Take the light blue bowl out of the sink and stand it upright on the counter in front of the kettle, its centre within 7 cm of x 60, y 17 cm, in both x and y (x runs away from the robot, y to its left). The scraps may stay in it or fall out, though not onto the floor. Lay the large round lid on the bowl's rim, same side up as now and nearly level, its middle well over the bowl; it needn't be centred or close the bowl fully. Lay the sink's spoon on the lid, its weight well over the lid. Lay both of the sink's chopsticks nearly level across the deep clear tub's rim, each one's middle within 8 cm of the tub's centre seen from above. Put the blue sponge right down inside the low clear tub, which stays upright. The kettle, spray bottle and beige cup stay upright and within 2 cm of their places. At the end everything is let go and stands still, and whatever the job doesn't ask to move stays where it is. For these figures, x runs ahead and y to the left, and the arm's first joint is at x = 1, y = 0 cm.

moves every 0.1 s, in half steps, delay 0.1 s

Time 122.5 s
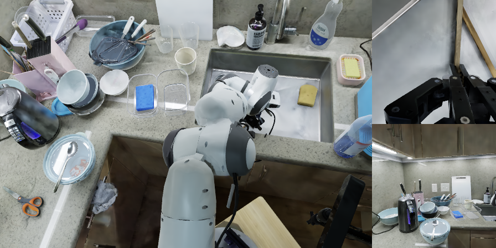C564 R535777380489599490435500576006e492644302

R506520503
R506520503
R506520503
R506520503
R506520503
R506520503
R506520503
R506520503
R505494510
R505468514
R498428522
R489386531500504498494
R475352536500510498494
R461334538498516498494
R453330536498520498494
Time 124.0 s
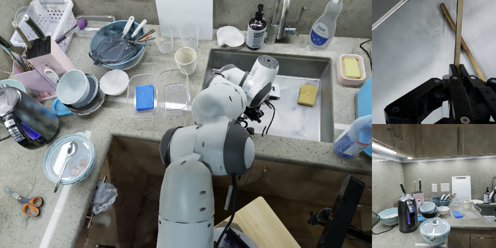C564 R533765386488599492436498577006e490639301

R450336528496520496495
R452346524495520494495
R456350520494520495495
R453356518493518493494
R452358520493518493495
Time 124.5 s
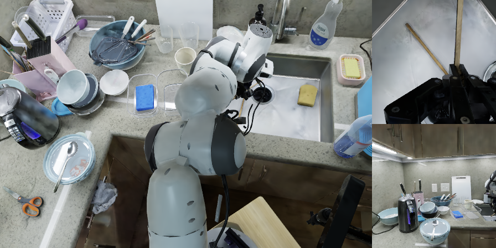C564 R521738395485599494445496583006e485627298

R447370519493518493495
R445382517495518492495
R445400511495518490495
R446416507495518490495
R444430501495518490495
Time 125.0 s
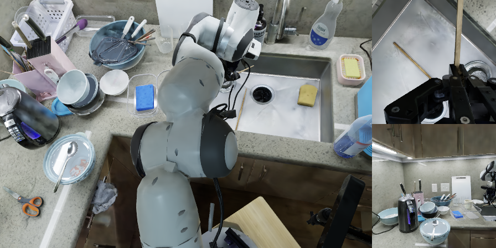C564 R507717401483598495453496588006e480619295

R442440497495518490495
R437450491495518490495
R435458488495518490495
R430466482495516490495
R430474476495514490495
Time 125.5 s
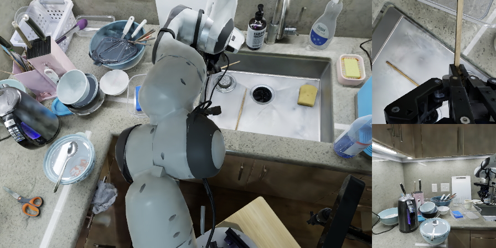C564 R491710404483598496461496592006e473616293

R429480474495512490495
R431482474497512490495
R432484478499514490495
R432484480499514490495
R432484482499516492495
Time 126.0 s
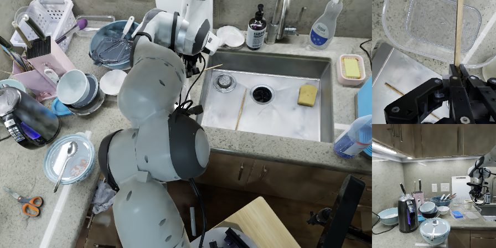C564 R473709403482598495467499594006e466614291

R432486484499516492495
R437490491501512492495
R446496497501510492495
R460496499501508492495
R482508500501506494495
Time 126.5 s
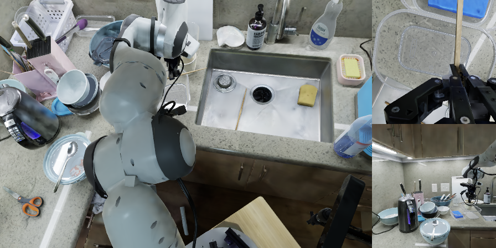C564 R457710402483598495472500596006e460613289

R500518502501504492495
R512518501501504492495
R516520503501506492495
R514516503501506494495
R512512501503504494495
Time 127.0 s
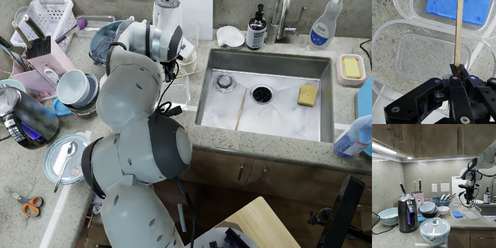C564 R454714402484598495472500596006e459615290

R512510501504504496495
R510508501502504496495
R510508501502504496495
R510508501502504496495
R510504503504504496495
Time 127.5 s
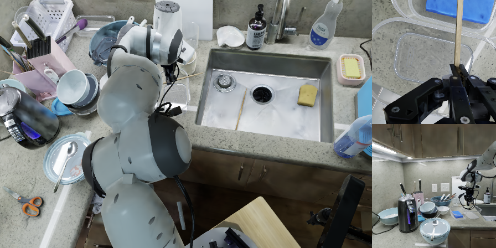C564 R454717402484599495472501596006e459616290

R510502503502504496495
R510500501
R510500501
R510500501
R510500501
R510500501
R510498499
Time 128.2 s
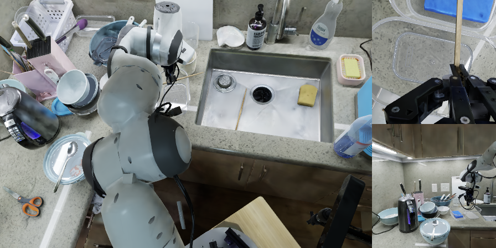C564 R455717403485599495473500596006e459616290

R510498497
R506496497
R504496496
R502496496
R500494496
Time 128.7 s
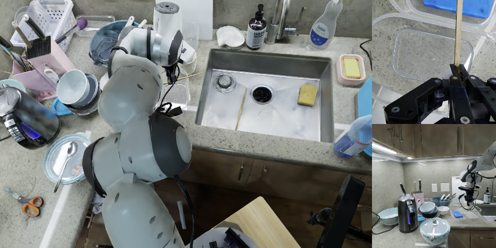C564 R456718403486599496474500597006e459616291

R500494496
R500494496
R498494498
R498494498
R498496500
hold
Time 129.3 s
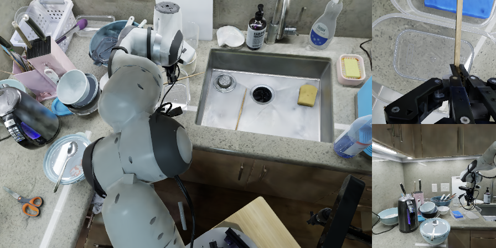C564 R456717402486599496474500597006e459616290

hold
hold
hold
R500502500500500500521
R500502500500500500521
R500500500500500500521
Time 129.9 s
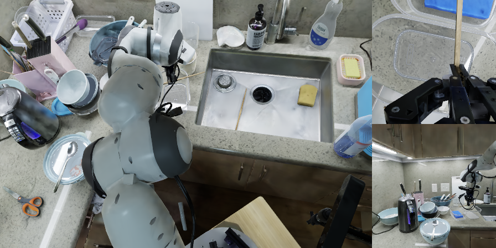C564 R456717402486599496474500597011e459615290

R500500500500500500510
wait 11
R502474500
R506448499
R520434496502488500500
R534428493500476498500
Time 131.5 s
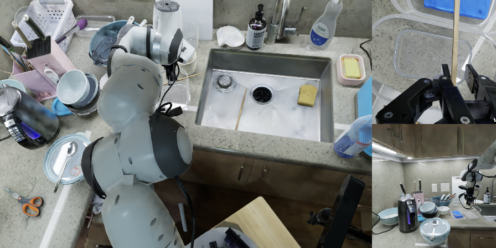C564 R456714403486599497473500596027e459614290

R549440490500462498500
R559458487500452498500
R567474488502448498500
R569482490502444498500
R567488488500444498500
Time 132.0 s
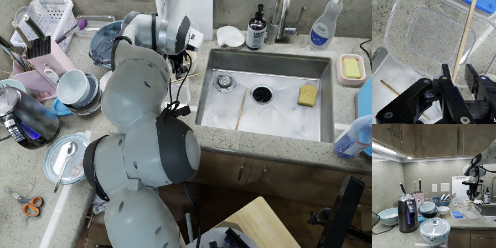C564 R466704401489599495452499588027e463610287

R563488484500444498500
R561488485500444498500
R559488485500444498500
R557490485500442498500
R553492483500444500500
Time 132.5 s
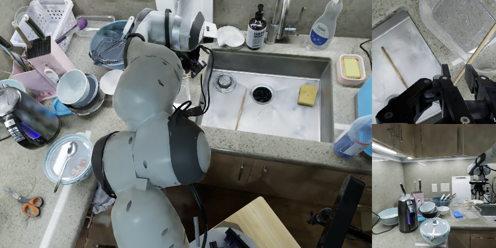C564 R479703400494600494425500566027e467609287

R541498484500444500500
R531502487500444500500
R531512487500452500500
R537522489502460500500
R549542490502474500500
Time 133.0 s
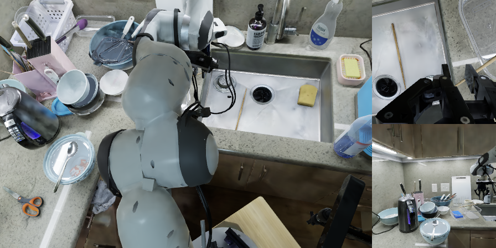C564 R487703398497600492408500539027e471608287

R559556489502484500500
R563568488500490500500
R563574490500494500500
R562580495
R558584499
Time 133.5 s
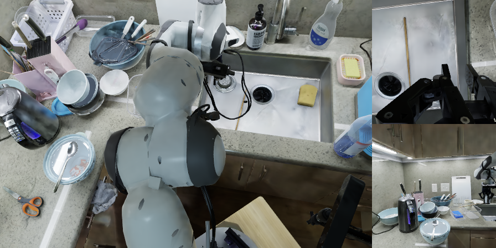C564 R498712395498600492405501532027e474609288

R556588501
R554588503
R552588503
R551588506503498506500
R547588506505498506500
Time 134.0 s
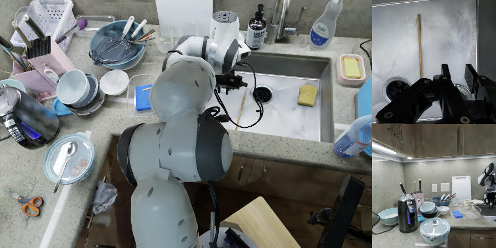C564 R509727392501600491405503531027e477614292

R545588508505498508500
R545590508505498508500
R543588508505498508500
R529566514505500508500
R526560518505500506500
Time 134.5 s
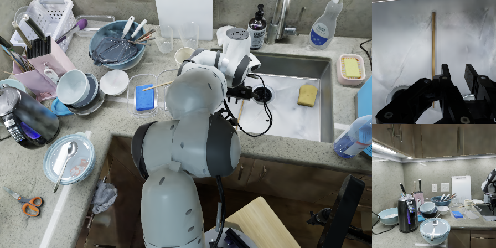C564 R519742390501600491405503530027e481621295

R522552522505500506500
R522550524505498506500
R518544523505498508500
R518542523505498508500
R514538523507500507500
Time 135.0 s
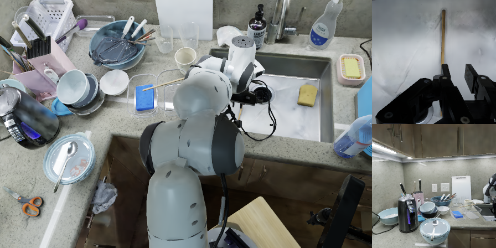C564 R523749389501600490405504530027e484625297

R512534523507500507500
R510532521507500507500
R510532521505498506500
R510530521505498506500
R510532521505498506500
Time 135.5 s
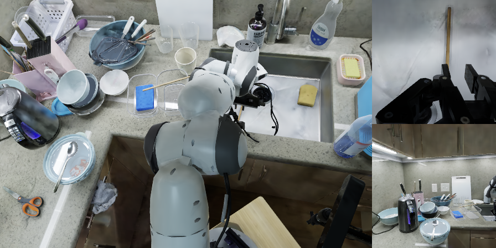C564 R526753389501600491405503530027e485628298

R508528521505500506500
R506522522505500506500
R502518522507500507500
R500514522507500507500
R500514520505500508500
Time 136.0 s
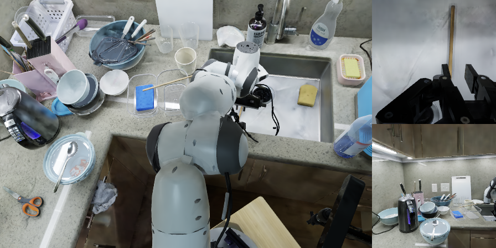C564 R527755389501600491405504530027e486630299

R500514518505498506500
R501512516505498506500
R501510512
R501506506
hold
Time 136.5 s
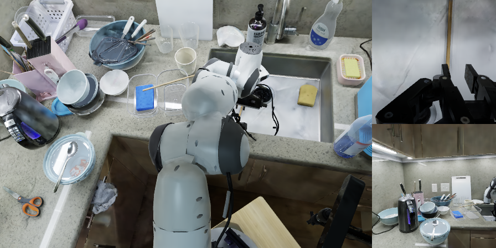C564 R527757391498600493405500530027e487632300

hold
R498496498
R498496498
R498498496
R498498496
R498498496
R498498496
R498498496
R498498496
R500498496
R500498496
R500498496
R500498496
R500498496
R500498496
R500498496
R502518504
R507538511
R510562521
R515576529
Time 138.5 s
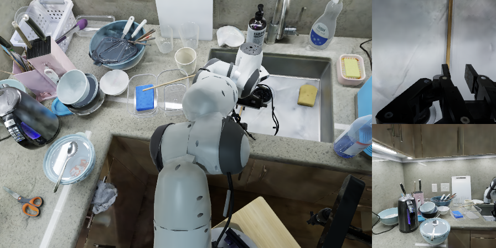C564 R527758391498600493404500530027e487634300

R515570533
R515566533
R513558529
R508546527
R506540524
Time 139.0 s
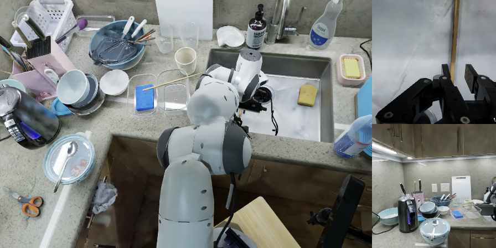C564 R528768393498600492404500529027e489643302

R506536522
R506534520
R506532520
R506532518
R506532518
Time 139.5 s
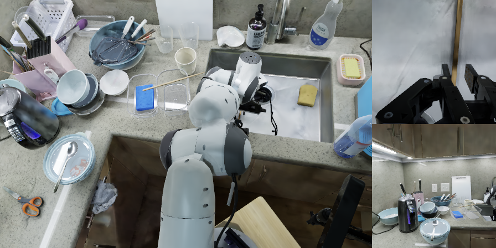C564 R528772393498600492404500528027e490647303

R506532518
R506528518
R506522518
R504518518
R504516518
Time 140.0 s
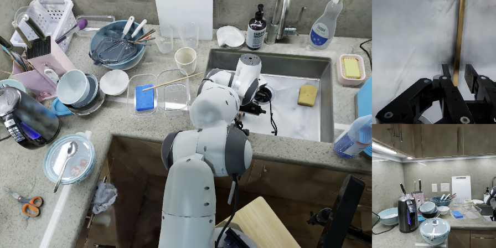C564 R529775393497600492404500528027e490649303

R504514518
R505514516
R505514516
R503510512
R501504510
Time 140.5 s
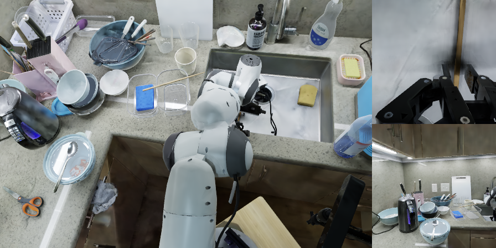C564 R529776395497600493404500529027e491651303

R499498506
R498494502
R500494498
R500496496
R499496494
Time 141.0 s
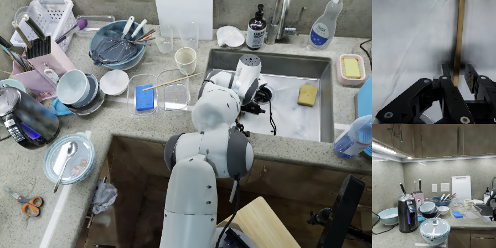C564 R529777396497600494405499530027e492653303

R499496494
R499496494
R499496494
R500496496
R500496496
R500496496
R502496496
R502498496
R502498496
R502500496
R502500496
R500500496
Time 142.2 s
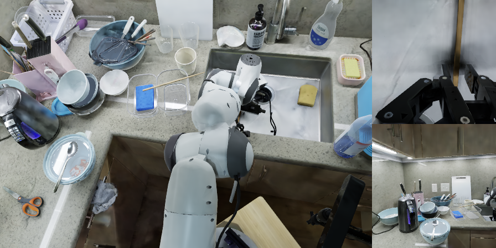C564 R529777396497600494405499530027e492653303

hold
hold
hold
hold
hold
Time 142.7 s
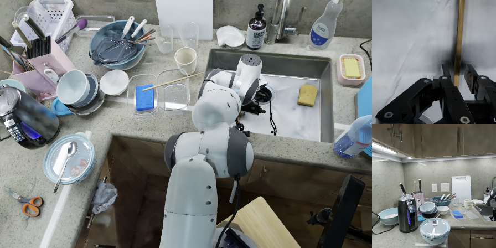C564 R529777395497600493405499530027e492652303

hold
R500506500
R500510500
R500514502
R500518502
R500522504
R501526506
R501524506500500498473
R503520508502500498473
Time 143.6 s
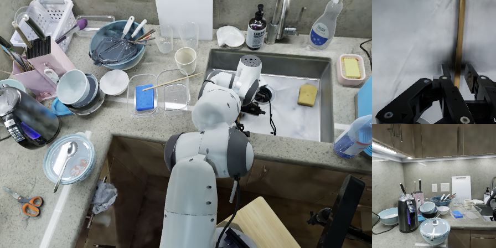C564 R529777394497600492405499530026e492653303

R503520508502500498474
R501520508502500498489
R501520508502500498495
R501520508502500498495
R501520508502500498495
R501520508
R501520508
R501520508
R501520508
R501520508
R501520508
R501520508
R501520508
R501520508
R501520508
R501520508
R501520508
R501492512
R503466516
R496422518502508498495
R490378519500516498495
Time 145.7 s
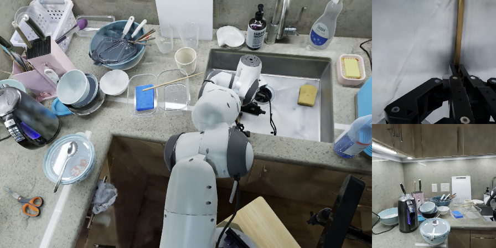C564 R529777395497600493405499530006e491651303

R477346510500530498495
R463328493496542500495
R454328478496550500495
R447332468496554502495
R445338467496552504495
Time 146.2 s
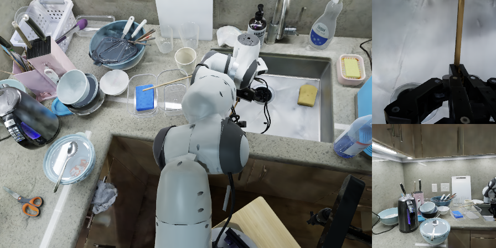C564 R525752400498600495413500550006e487637301

R443342465496550504495
R439344467499548506495
R435346470499548506495
R429360470499552506495
R425372470498554504495
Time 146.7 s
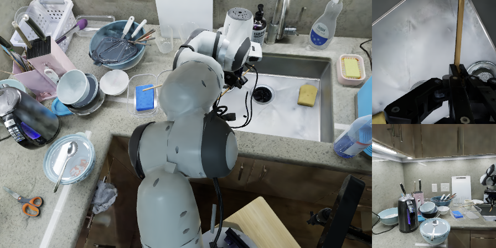C564 R514723398496600495432501573006e479618294

R423404473500556504495
R423430473500556504495
R419460473500554504495
R413478473501550506495
R410490476501536506495
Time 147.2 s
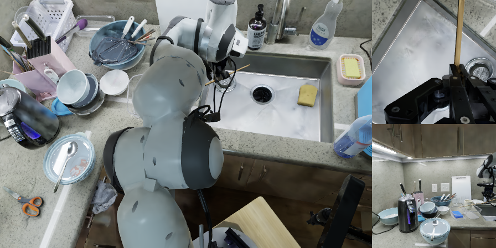C564 R500708395495600496460501592006e472607286

R406492480502524504495
R406492482504514504495
R406490482504510504495
R406488482504506504495
R408486482504506504495
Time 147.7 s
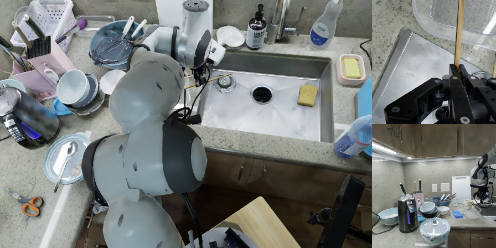C564 R482710392494600496471502596006e465604283

R408486482504504504495
R408486482502504504495
R412490482
R420492485
R437492487
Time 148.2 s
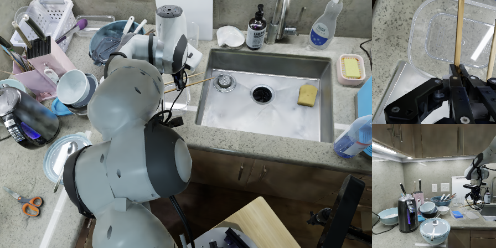C564 R464710389494600496472502596006e459602280

R457502492
R475510494
R490508497
R496510498
R496510502
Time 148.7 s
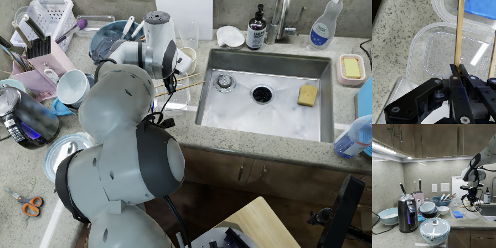C564 R457713388494600496472502596006e457602279

R496512504504504504495
R495512506504502504495
R495514506
R495514508
R495514508
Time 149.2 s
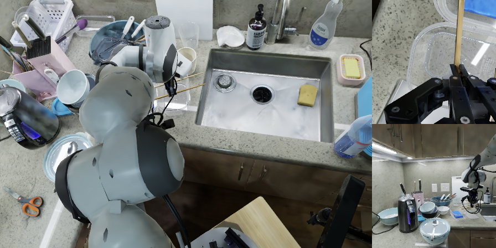C564 R457716387494600497472502596006e457602279

R497508510502502504495
R495504510502504504495
R495498510505504506495
R495496512505504506495
R495496510505502506495
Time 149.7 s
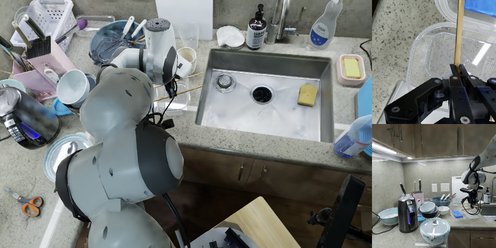C564 R457718387495600497472502596006e456603279

R495496510503502506495
R497496508
R499498506
R501498506
R502498504
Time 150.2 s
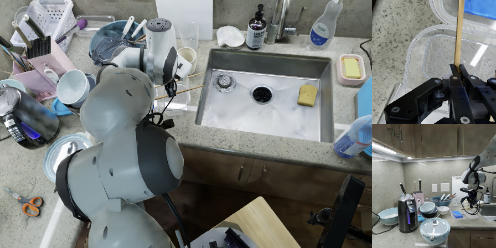C564 R456718388493600498474500597006e456603279

R502498504
hold
hold
hold
hold
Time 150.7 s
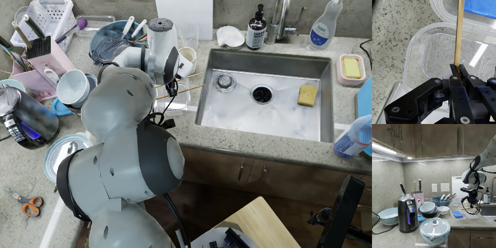C564 R457717388492600498473500596006e457603279

hold
hold
hold
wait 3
R500502498500500500521
R500500498500500500521
